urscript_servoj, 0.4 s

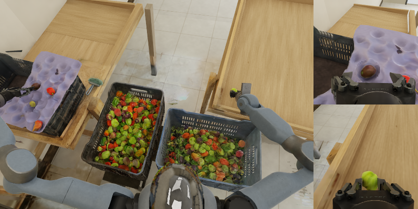R joints -151 -30 107 86 113 -24 33, 686 -376 48, 69 -5 -72, -8 -100 0, 32. L joints 86 30 -22 -34 -103 29 57, 542 787 341, 76 1 -65, 2 -100 0, 85. Camera -5 1 1161, 47 9 -88, 4 -100 -8
servoj([-2.6345, -0.5276, 1.8597, 1.5052, 1.9796, -0.4207, 0.5719]) # right
rq_move(176) # right
servoj([1.4940, 0.5208, -0.3809, -0.5960, -1.7911, 0.5008, 0.9978]) # left
rq_move(45) # left

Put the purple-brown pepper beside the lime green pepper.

servoj([-2.6398, -0.5261, 1.8589, 1.5064, 1.9760, -0.4155, 0.5702]) # right
rq_move(189) # right
servoj([1.5409, 0.5148, -0.4079, -0.5824, -1.8037, 0.4891, 0.9894]) # left
rq_move(62) # left
